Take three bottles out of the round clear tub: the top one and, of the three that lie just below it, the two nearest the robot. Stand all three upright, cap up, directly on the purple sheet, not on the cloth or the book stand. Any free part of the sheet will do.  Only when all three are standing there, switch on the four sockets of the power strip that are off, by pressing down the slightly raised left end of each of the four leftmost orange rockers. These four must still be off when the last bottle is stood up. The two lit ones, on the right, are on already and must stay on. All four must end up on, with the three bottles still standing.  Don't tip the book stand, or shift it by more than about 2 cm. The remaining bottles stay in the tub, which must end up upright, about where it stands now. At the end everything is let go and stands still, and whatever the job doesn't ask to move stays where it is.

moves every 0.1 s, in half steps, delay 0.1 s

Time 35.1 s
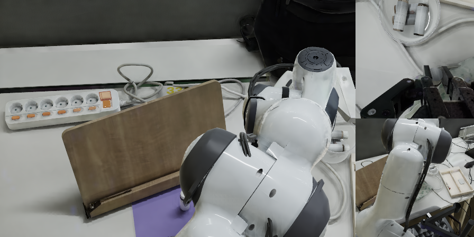C556 R580806437517598510512508401021e526682339

R411468435505490473490
R410466439505490473490
R413464443508490472490
R414464446508490472490
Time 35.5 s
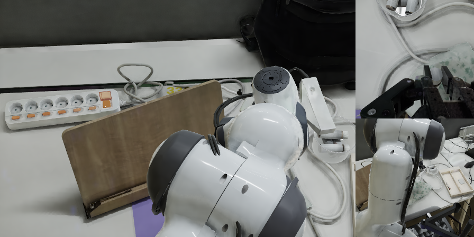C556 R567805428528595513520508402021e516673334

R414464449509490473490
R414462449509490473490
R417462452511490474490
R417460455511490474490
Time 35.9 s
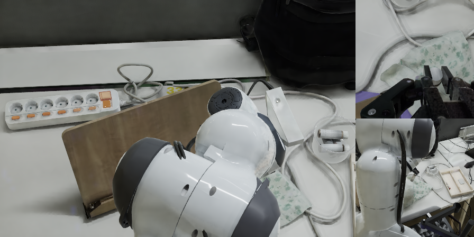C556 R554803420538591518527507404021e506668328

R419460456511490474490
R420460459511488474490
R422458458512488472490
R424456459513490470490
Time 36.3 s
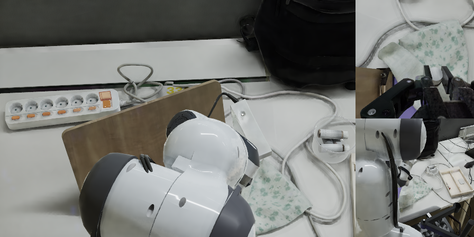C556 R540802412545586523535507407021e497664321

R426454460512490468490
R426454465514490469490
R426454467515488467490
R427462475515488467490
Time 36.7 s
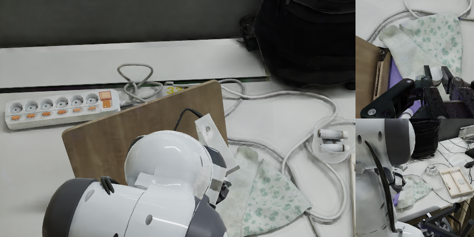C556 R527800404552581528542505409021e488661314

R425470481517488468490
R422482493517488468490
R419492503517486471490
R418504516518486474490
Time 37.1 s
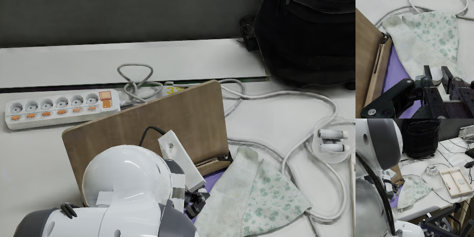C556 R515801397560573533548501412021e481661309

R416514527516486477490
R419530533516488481490
R421544542514490485490
R435554550513492489490
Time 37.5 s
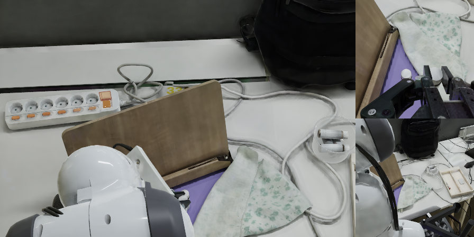C556 R504804395566564540553498415021e479662313

R445560556511494493490
R460564560510496499490
R468562560509498501490
R475548557511498502490
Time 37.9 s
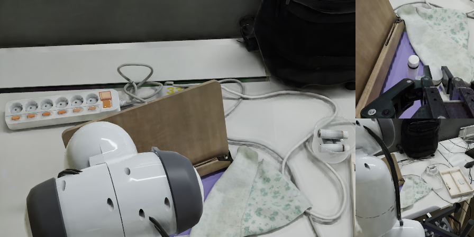C556 R499812396568560542555496417021e483665327

R479540555511500502490
R481532551511500502490
R482526550511498502490
R482518550512498503490
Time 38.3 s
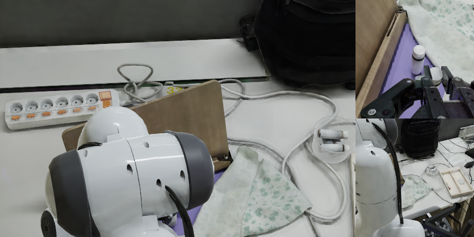C556 R498819397568561541555495417021e486669338

R483516548513498501490
R484514546513498501490
R485510545513498501490
R485510545513498501490
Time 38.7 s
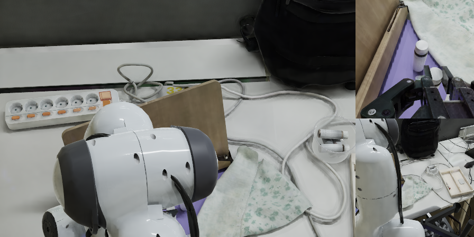C556 R498822398568561541555496417021e488672342

R486508543512498500490
R484508542512498500490
R485508540511498502490
R485508540511498502490
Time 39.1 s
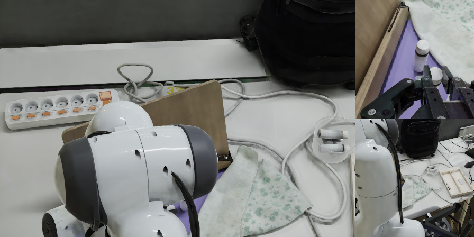C556 R498823398568560542555495417021e488673343

R485508540511498504490
R485508540511500504490
R485508540511500504490
R485508533508500502490
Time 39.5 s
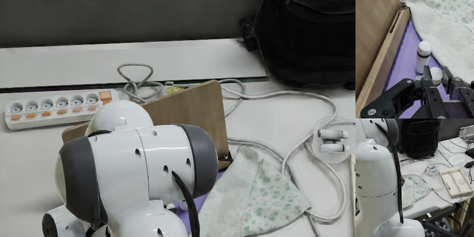C556 R498823400568559543555497417021e488673344

R487508522
R488508512
R491508504
R494508499
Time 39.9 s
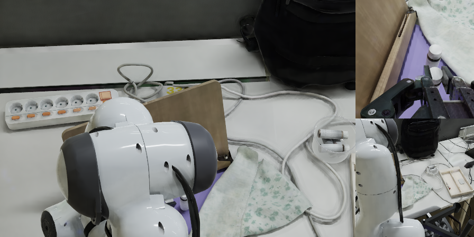C556 R497823404568558545555500417021e488674346

R495508497
R495508497
R495508497
R495508497
R496508495
R496508495
R496508495
R496508495
R496508495
R498504499498498503523
R500502500498498503523
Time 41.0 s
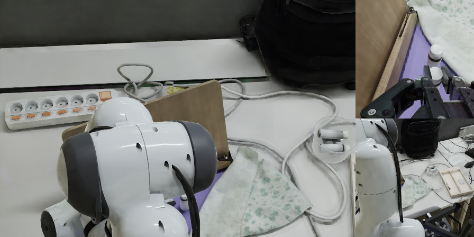C556 R497823404568558545555500417021e488675346

R501502498498500503522
R504498498499500502514
R505478496500500500505
R503462495
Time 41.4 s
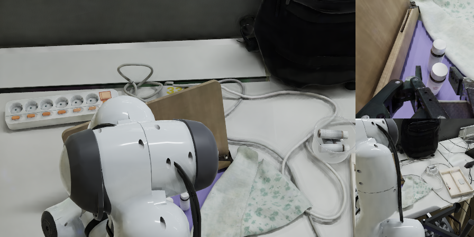C556 R496825404567559545556501417043e488676348

R502434492
R502408489500502500500
R523396493498504503484
R545394494494504506484
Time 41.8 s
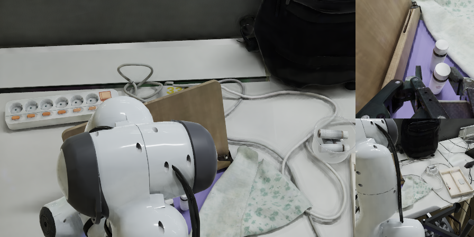C556 R494823405566561544555502416042e488674345

R578406498492506509487
R600424500490510513500
R609438500488512516500
R608448502489512519500
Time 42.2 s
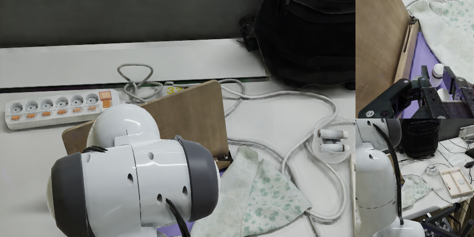C556 R502814408562567541551505414027e488667333

R602452505489510519500
R596452511490510520500
R591454515490510520500
R589456518490510520500
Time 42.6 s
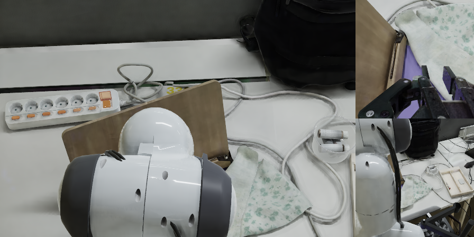C556 R517811411557576533544506411027e493665328

R587460522489510522500
R588464525491508523500
R586472528491508523500
R585480530492508525500
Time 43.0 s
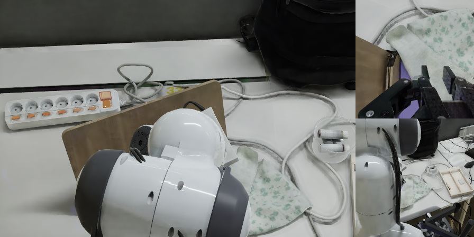C556 R531807415550583525537506407027e497666327

R583486533492508525500
R581490537491508527500
R581494539493506526500
R582496542493506526500
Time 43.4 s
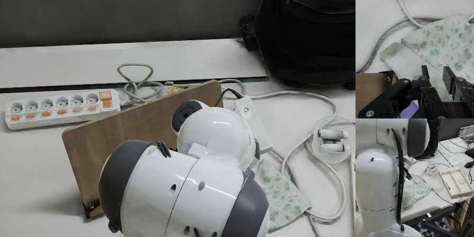C556 R544807418541590517529505404027e504668330

R581498544493506526500
R580498546493506526500
R579500547493506526500
R577502546493506526500
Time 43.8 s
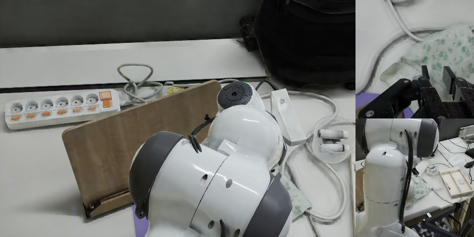C556 R557810424530595511521505402027e513672334

R576504548493506526500
R576504548493506526500
R576502552493506526500
R575500554492506528500
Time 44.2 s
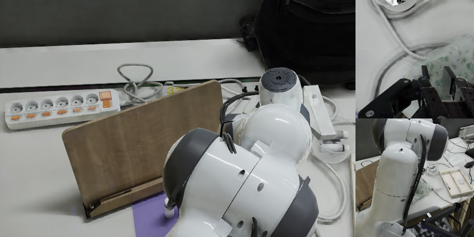C556 R569813428519598505514503401027e523680338

R575500557494508529500
R574498559496508530500
R576496560498508531500
R575496561498506531500
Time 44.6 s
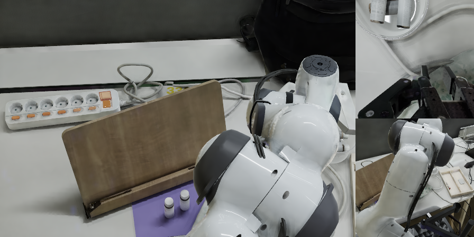C556 R582817433508600499507498400027e533690343

R572492562499506532500
R563488561500504531500
R552484557502504527500
R541480552504502524500
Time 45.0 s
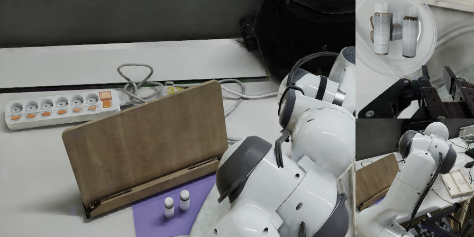C556 R593821438496600494501494400027e541704348

R530474551507500520500
R522470548506498517500
R515466544507498516500
R513462540508496514500
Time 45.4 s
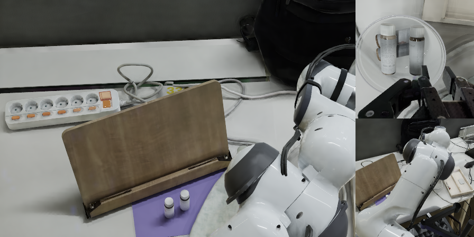C556 R599824441490599491497491400027e545717352

R510460538508496514500
R511460537511496513500
R511460537511496513500
R512462535511496513500
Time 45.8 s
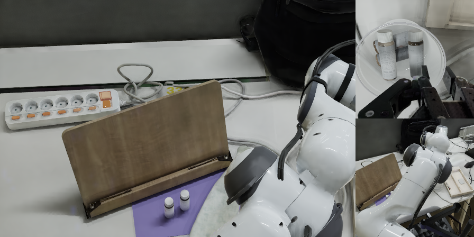C556 R602825442486599490496489401027e545724355

R507460532510494511500
R502458532511494509500
R497456528512492507500
R496454526512492507500
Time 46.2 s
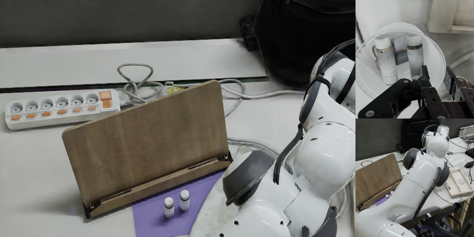C556 R603826444484598490495489401027e545731357

R494452522512492507500
R494452522512492507500
R494456517510494506500
R494466510506496506500
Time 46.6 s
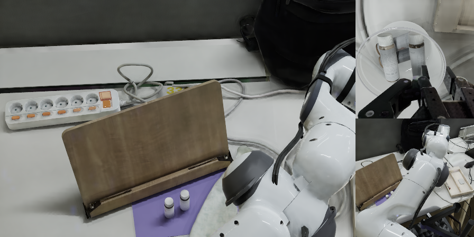C556 R604824446483598493497492400027e544731357

R492476502
R494488499
R496498495
R499502495
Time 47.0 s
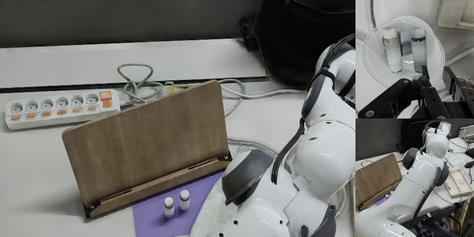C556 R603820447481598495498495400027e544731357

R499504495
R500504493
R500504493
R501504494
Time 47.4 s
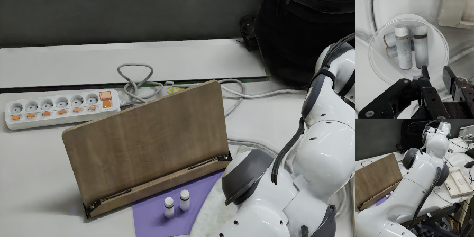C556 R603820447481598495499495400027e544730357

R501502494
hold
hold
hold
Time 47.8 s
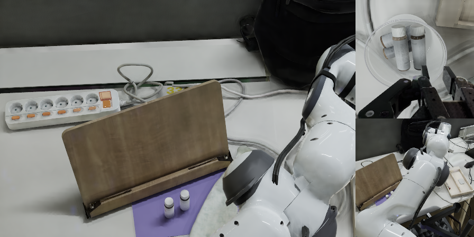C556 R603820446481598494498494400027e545730357

hold
hold
hold
R502502504
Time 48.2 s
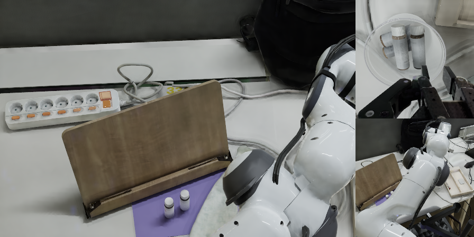C556 R602820446481598494499494400027e545730356

R502502504
R502502504
R506506506501500498472
R510508506501500498472
R515518509501500498475
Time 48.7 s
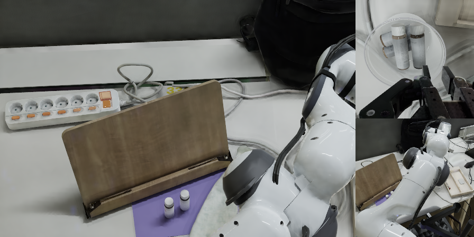C556 R602820446481598494499494400019e545730356

R522528511501500498485
R522542511501500498495
R515556509e478610529
R510552506e481588524
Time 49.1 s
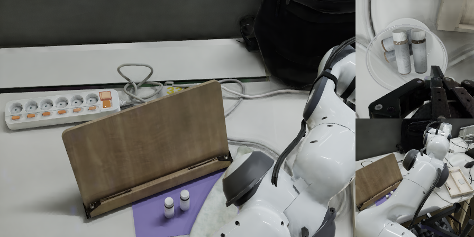C556 R604822447481598495497495400000e545733357

R505542503e485562517
R498526492
R493512484e508456486
R488506477
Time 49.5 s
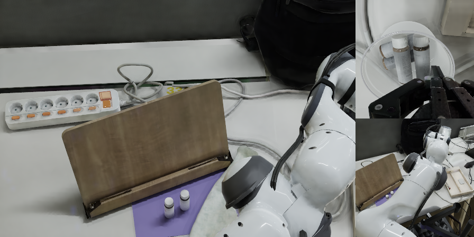C556 R604828447481598496498495400000e544737358

R483500466
R483494462
R485494463
R488494469
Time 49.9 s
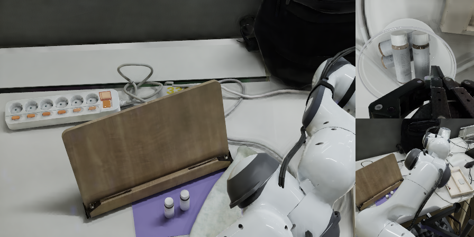C556 R602828446481598496499496400000e546731355

R490498478
R496488488
R501476498
R508462514498500499500
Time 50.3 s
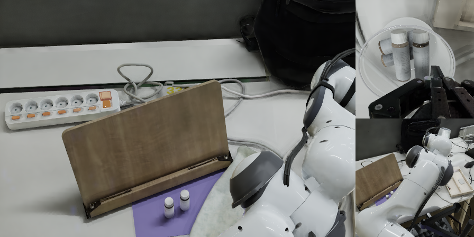C556 R601827443481598496500495400000e547726353

R512452523500498500500
R511458528499496502528
R510468529501492503528
R508488526502492504525
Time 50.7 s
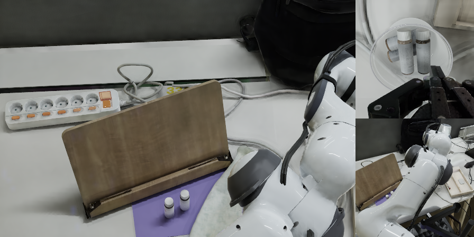C556 R602821445481598496500496400007e546726354

R507506520503494502516
R504514512502496501507
R504514509
R504510509
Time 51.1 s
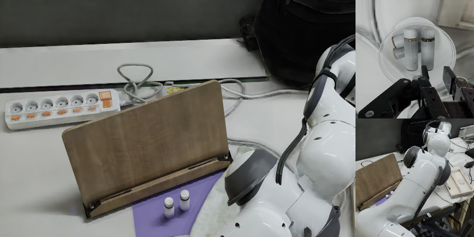C556 R603819447481598496502496400027e545728355

R504508509
R507504509
R511496509
R515488507
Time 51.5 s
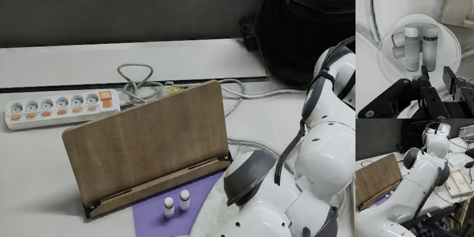C556 R601822447480598495504496400028e545730356

R516484505
R512486500
R505492499
hold
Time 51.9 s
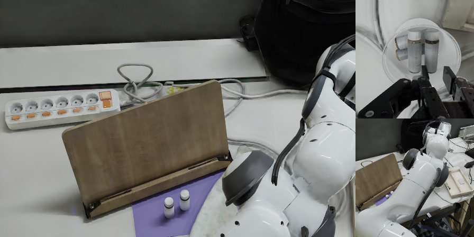C556 R603820448481598496503497400028e544732357

R498504496
R497504498
R497502498
hold
hold
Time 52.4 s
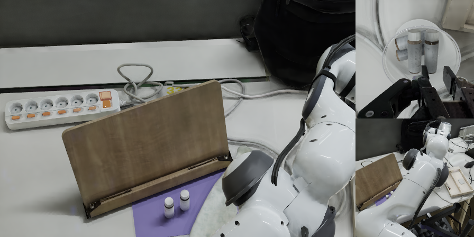C556 R603820448481598496503497400028e544732357

hold
R502510497499498502500
R505518496500494500500
R508534498502492501500
R513542501503490499500
R514536504503492499500
R515534507
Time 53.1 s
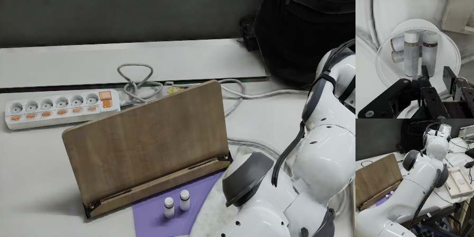C556 R603824447480598495507496400028e544734357

R514530508
R511524509
R510520506
R509518505e494530506
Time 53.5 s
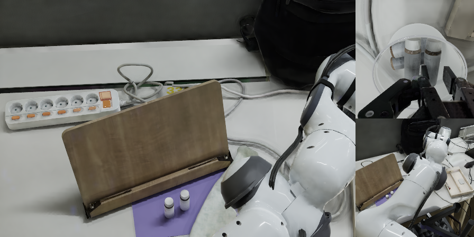C556 R604829447480598495509497400028e544739358

R510512503
R510512503
R511514504
R510514506
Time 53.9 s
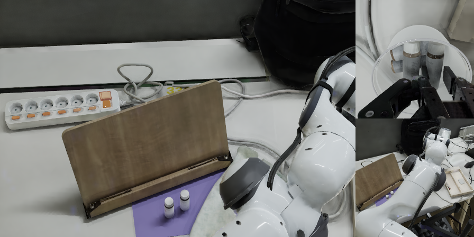C556 R603831447480598495509497400028e543742359

R509514508e483554513
R509510508e487544511
R509506505
R509502505
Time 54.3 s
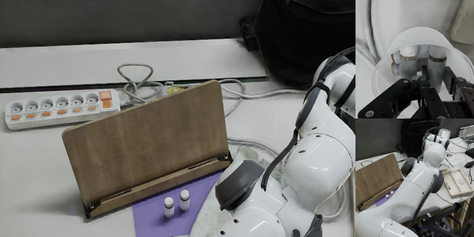C556 R604833448480598495509497400028e542746360

R507500504
R508500502e500512500
R506502501e502506497
R504502500
